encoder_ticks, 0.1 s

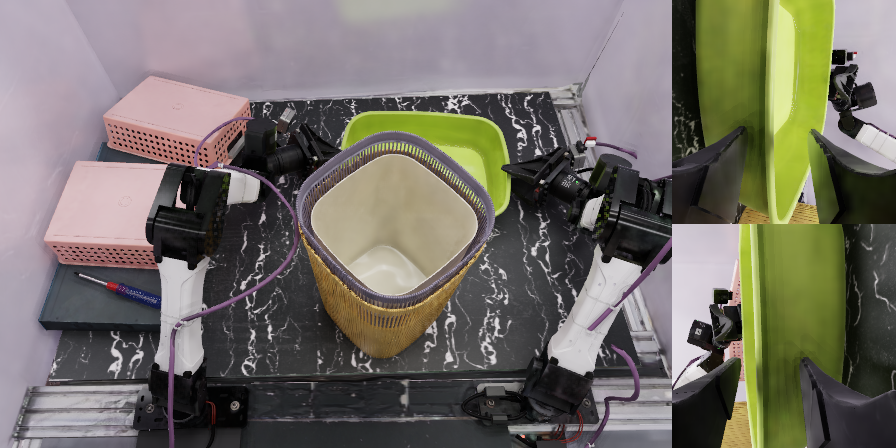R joints -24 126 59 43 -65 61, 458 -326 73, 72 67 -18, -4 -22 -98, 45. L joints -15 131 78 30 43 -64, 494 34 84, 48 -83 -28, 0 -32 95, 46. Camera -193 23 952, 52 2 -85, -1 -100 -3
1772,3484,2719,2540,1311,2744,45,1878,3535,2939,2384,2542,1316,46

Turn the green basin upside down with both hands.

1810,3485,2732,2527,1284,2756,39,1849,3559,2958,2400,2574,1306,40
